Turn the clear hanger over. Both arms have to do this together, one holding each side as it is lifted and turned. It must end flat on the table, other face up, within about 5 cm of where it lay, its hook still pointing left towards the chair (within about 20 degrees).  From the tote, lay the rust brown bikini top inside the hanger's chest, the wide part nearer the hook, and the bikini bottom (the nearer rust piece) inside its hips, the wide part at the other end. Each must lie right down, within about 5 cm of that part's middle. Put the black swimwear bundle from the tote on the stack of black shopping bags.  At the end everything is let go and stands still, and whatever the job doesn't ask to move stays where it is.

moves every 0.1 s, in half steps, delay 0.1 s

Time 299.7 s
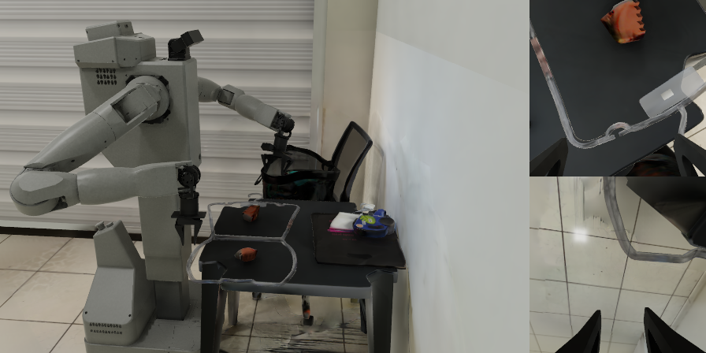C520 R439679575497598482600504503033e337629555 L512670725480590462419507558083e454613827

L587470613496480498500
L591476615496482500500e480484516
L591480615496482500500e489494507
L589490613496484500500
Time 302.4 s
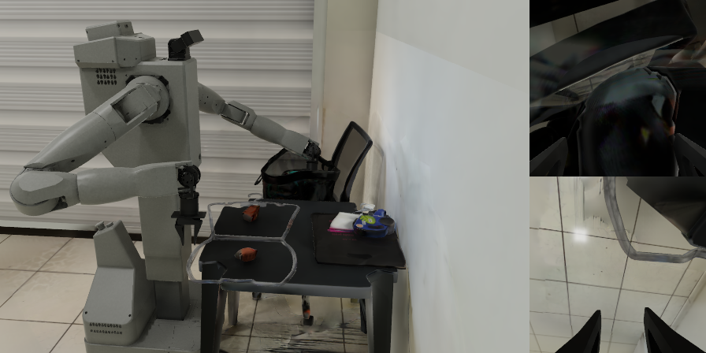C520 R439679575497598482600504503033e337629555 L554716767492587452407511535083e459632813

L499512490500502500500
L497516492
L497514492500502500500
L497516490
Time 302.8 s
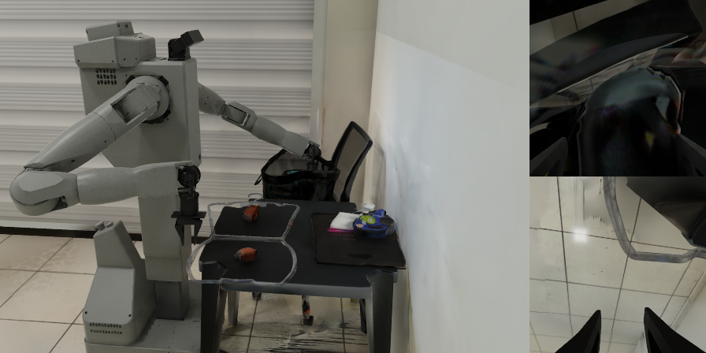C520 R439679575497598482600504503033e337629555 L554718767492587452407511536083e460633812

L499516490498504502500
L499514492
L499514492
L499514494
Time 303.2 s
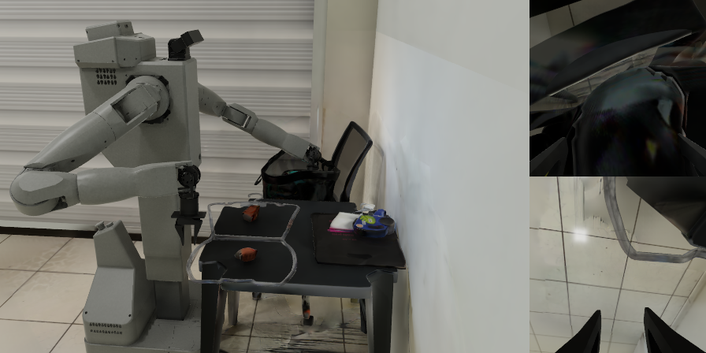C520 R439679575497598482600504503033e337629555 L554721766490587452408510537083e461634810

L500510496
L499512494
L499514494
L499516494
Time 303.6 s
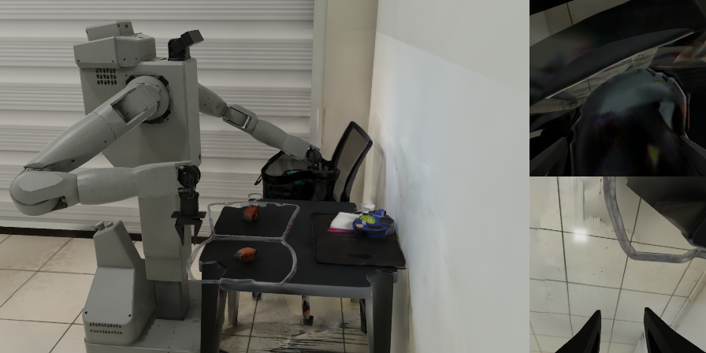C520 R439679575497598482600504503033e337629555 L554723766490587452408510538083e461635809

L499518492
L497518492
L497512494
L497510494
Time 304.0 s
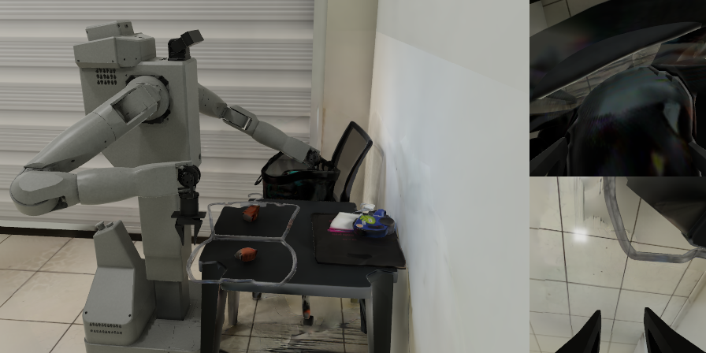C520 R439679575497598482600504503033e337629555 L554725765490587452408510538083e462636808

L498510496
L498510496
L500500500
hold
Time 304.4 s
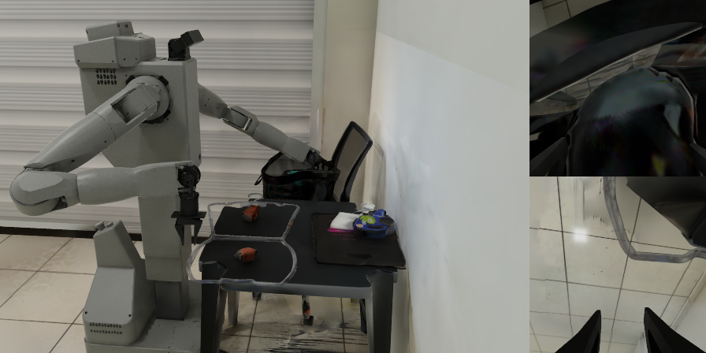C520 R439679575497598482600504503033e337629555 L554725765490587451408511538083e462636807

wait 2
L500502500500500500493
L500502500500500500493
L500502498500500500486
L502500498500500498486
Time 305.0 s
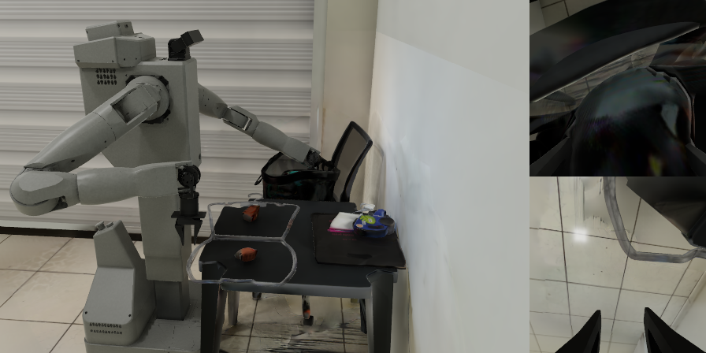C520 R439679575497598482600504503033e337629555 L554725765489587452408510538073e462636807

L502500498500500498486
L500500500500500500486
L500502502500500500493
L500500500500500500493
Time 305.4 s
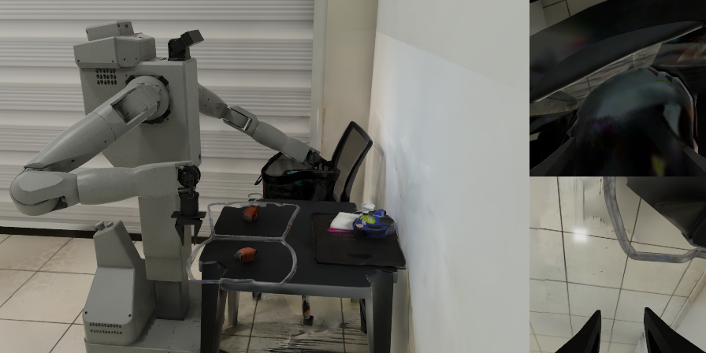C520 R439679575497598482600504503033e337629555 L554725765490587452408511538068e462636807

L500500498500500500493
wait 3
L500496500
L500492500
L500480502498500502490
L500470504496498502490
L500452502492500503490
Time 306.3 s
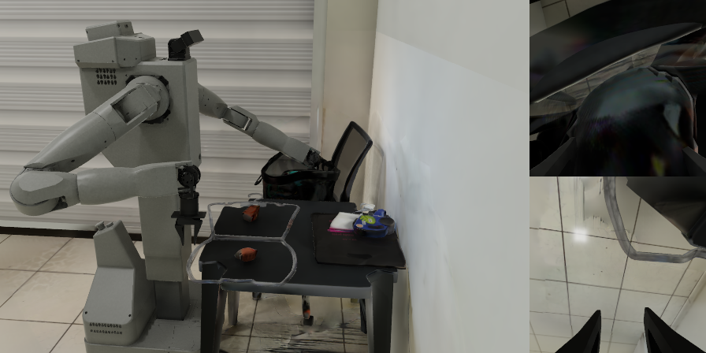C520 R439679575497598482600504503033e337629555 L553725765488587452408509538068e462636808

L504438500490500503490
L508422503490498503490
L513416509490498501490
L512404517494498499490
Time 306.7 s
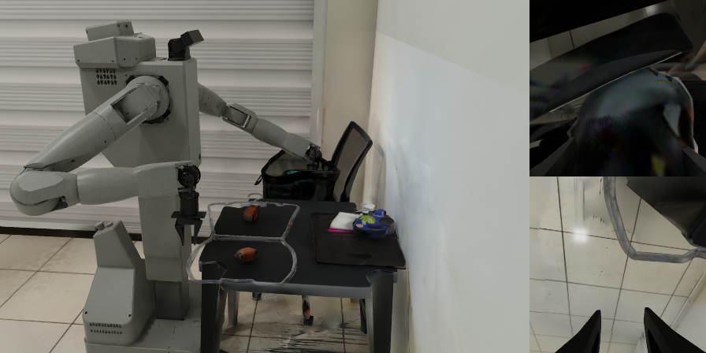C520 R439679575497598482600504503033e337629555 L552714764486583446408508538068e460632811

L511396525
L507376529
L506358532
L501344526502498496490
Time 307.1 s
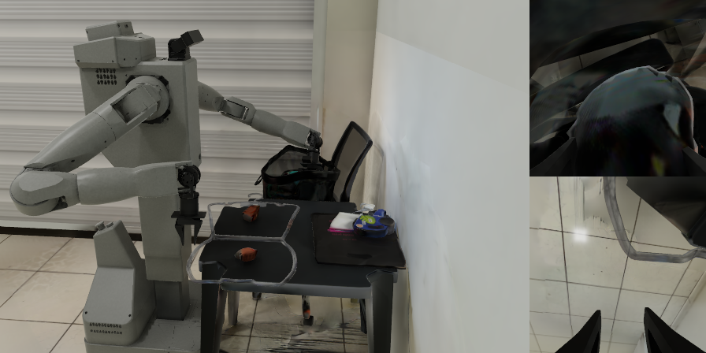C520 R439679575497598482600504503033e337629555 L552695767485583446408508538068e458625818

L498336522504498496490e475442545
L498348482506500495490e489456527
L502368441504500496490
L504420393
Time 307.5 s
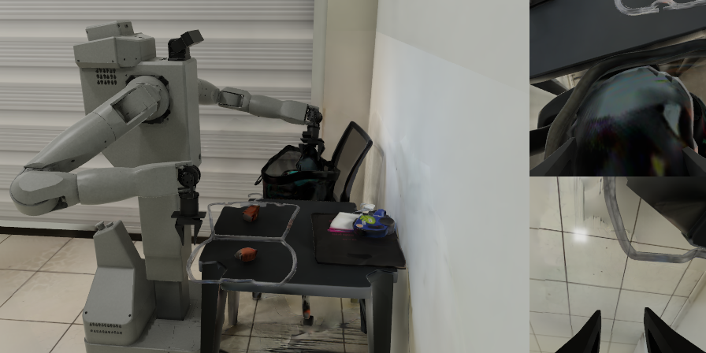C520 R439679575497598482600504503033e337629555 L553667767489585449407509535068e457617823

L510458358500502496490
L515488343
L510500340
L515504343
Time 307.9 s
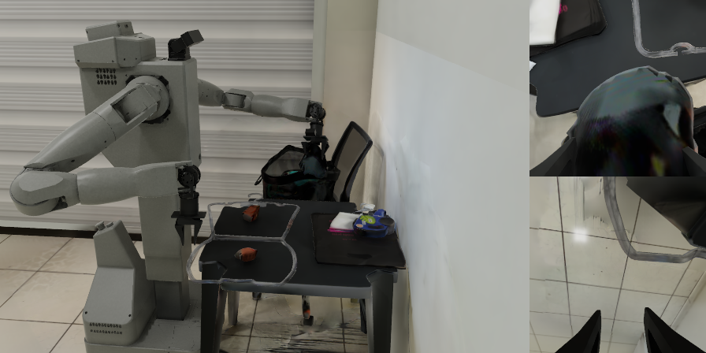C520 R439679575497598482600504503033e337629555 L554664739489586450407509535068e464620816

L519504347500502498490
L517506347
L517508347
L518512349
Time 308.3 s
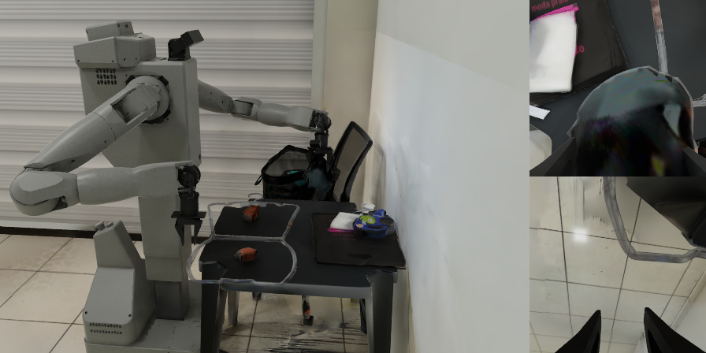C520 R439679575497598482600504503033e337629555 L557668710490586451407510537068e475627801

L518516353
L516518353
L516518353500502500490e544532387
L516516357e539528383
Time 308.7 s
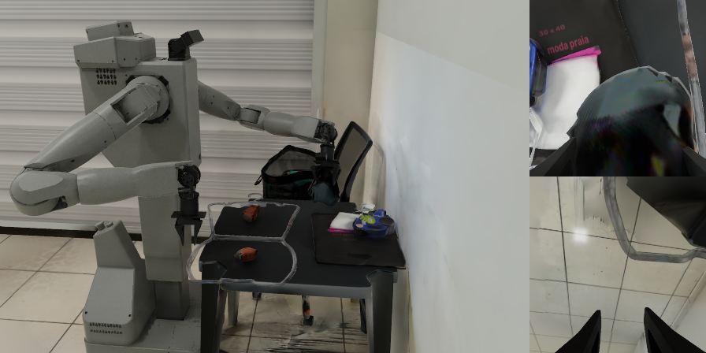C520 R439679575497598482600504503033e337629555 L560675684490587452408510537068e484633783

L509506402
L509508396
L514512390
L517506420
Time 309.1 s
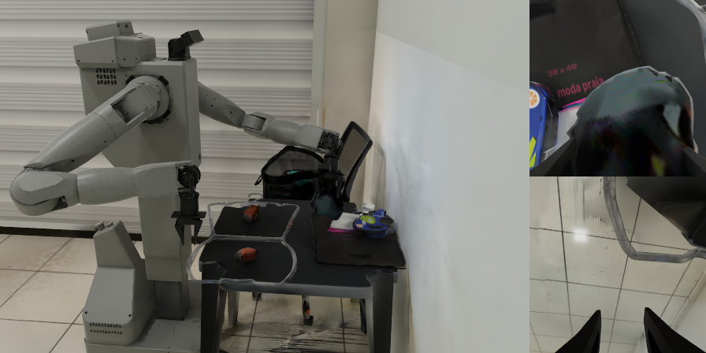C520 R439679575497598482600504503033e337629555 L563679665490587452407509536068e489636766

L508502405
L501496434
L514504424
L510502445
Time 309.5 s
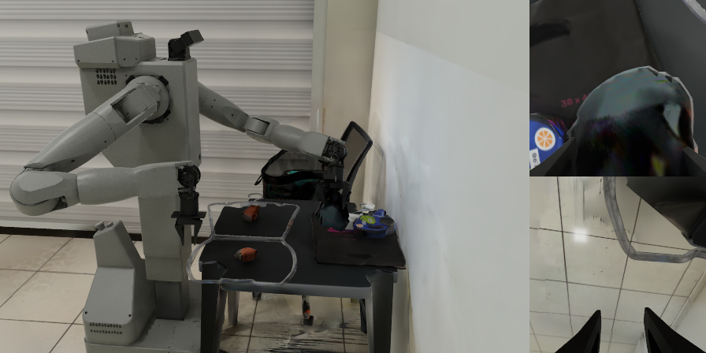C520 R439679575497598482600504503033e337629555 L563682650489587452408509537068e492637752

L512504424
L505502439
L507514419500502498490
L502510441
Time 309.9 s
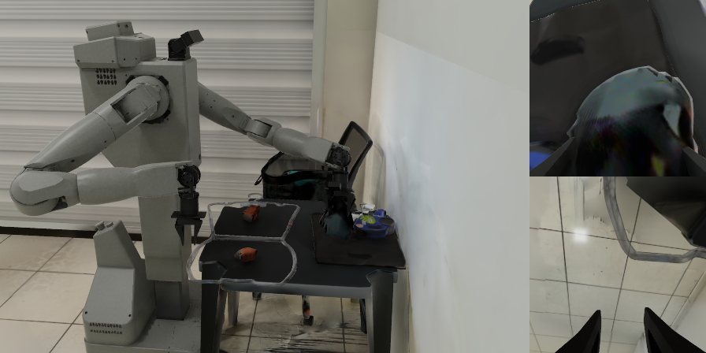C520 R439679575497598482600504503033e337629555 L565685638491587452407510536068e493636740

L506520429
L502512447
L511530453
L504542447
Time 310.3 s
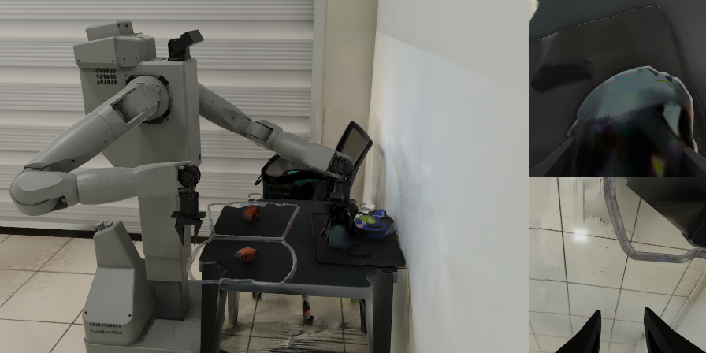C520 R439679575497598482600504503033e337629555 L566691628491588453408511537068e493636728

L506544459
L496534466
L496516480
L499508488
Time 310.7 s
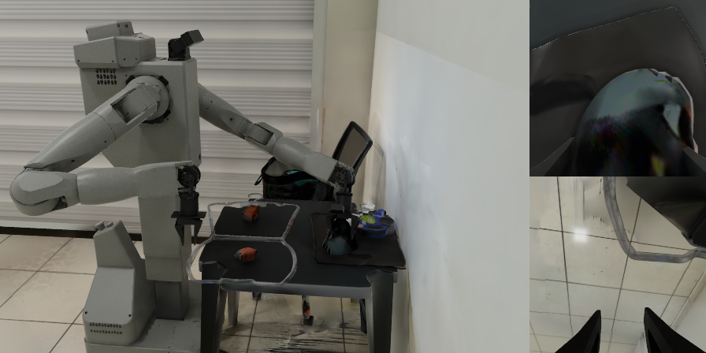C520 R439679575497598482600504503033e337629555 L567699621491587452408511537068e492636719

L502504498
hold
L502500504
L502500504
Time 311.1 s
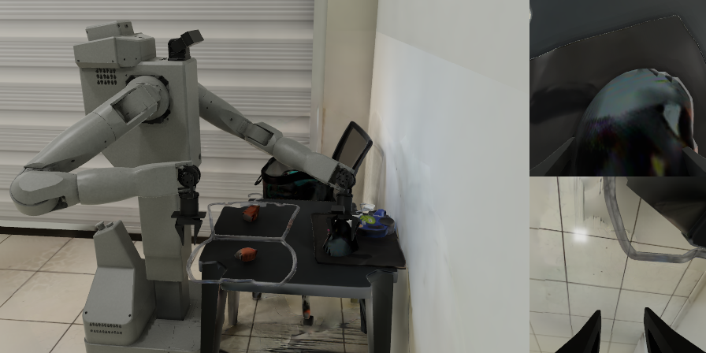C520 R439679575497598482600504503033e337629555 L567699621491587452408511537068e492635717

L502498504
L502498504
L502500504
hold
L500502500500500500520
L500504500500500500520
L500494500500500500516
L498482500
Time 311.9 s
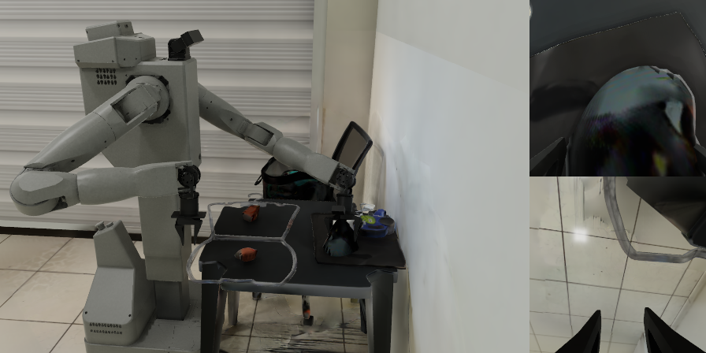C520 R439679575497598482600504503033e337629555 L567699621491587452408511537086e492635718

L498458504
L498438502
L500416520
L502396532
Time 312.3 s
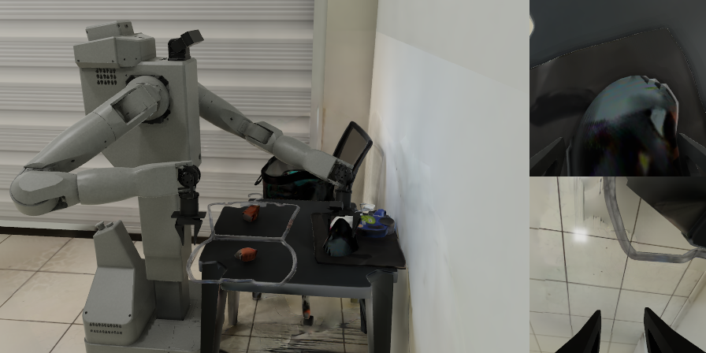C520 R439679575497598482600504503033e337629555 L565691621490587452408510538087e493635723

L488396552
L477406565
L471432566
L474452559
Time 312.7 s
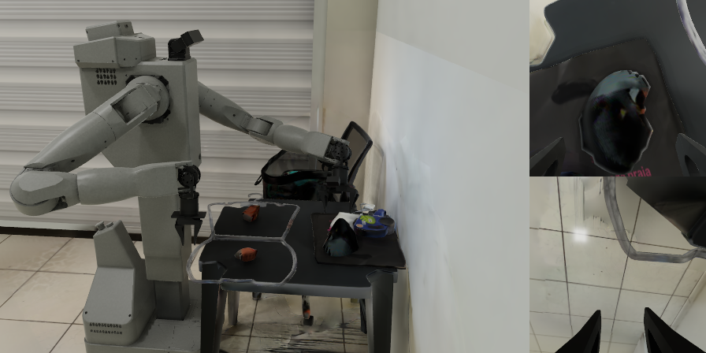C520 R439679575497598482600504503033e337629555 L561671630491587452408512538087e496633737

L480472540
L485484526
L489494511
L492496503
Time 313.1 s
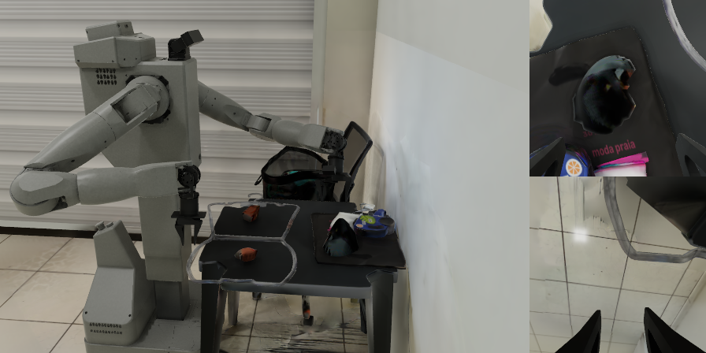C520 R439679575497598482600504503033e337629555 L560668638492588452408512537087e496632746

L496498498
L496498498
L496500498
L496498498
L496498498
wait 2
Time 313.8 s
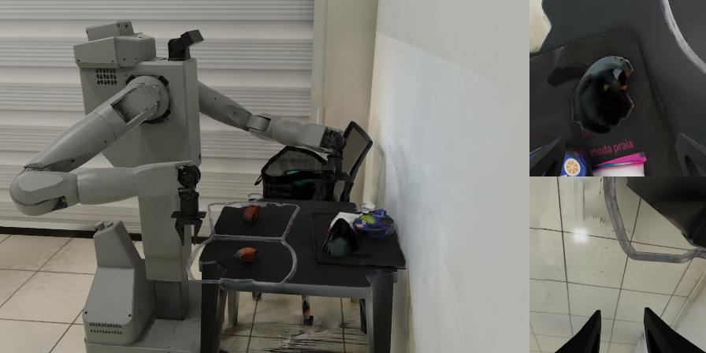C520 R439679575497598482600504503033e337629555 L559667637491587452408511537087e496632746

hold
hold
hold
hold
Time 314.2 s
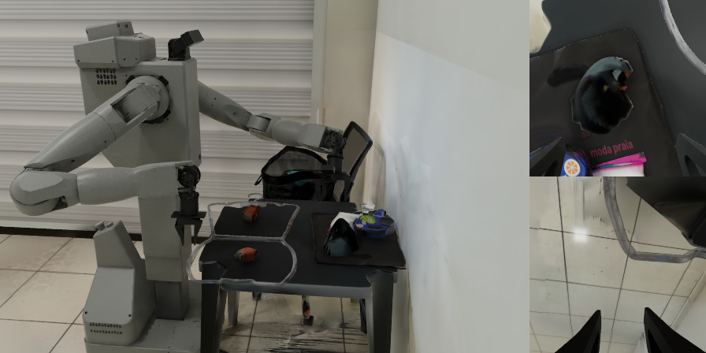C520 R439679575497598482600504503033e337629555 L559667637491587452408511537087e496632746

hold
hold
hold
hold
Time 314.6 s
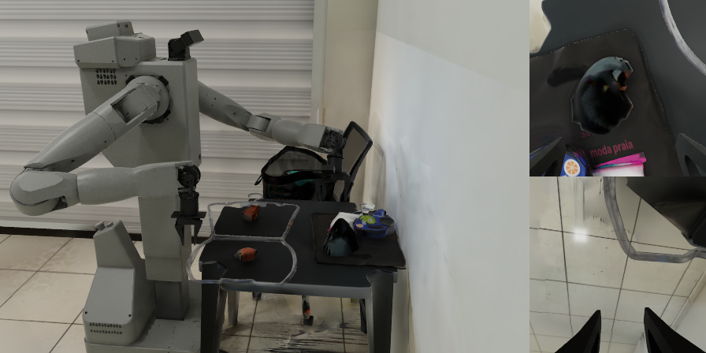C520 R439679575497598482600504503033e337629555 L559667637491587452408511537087e496632746

done
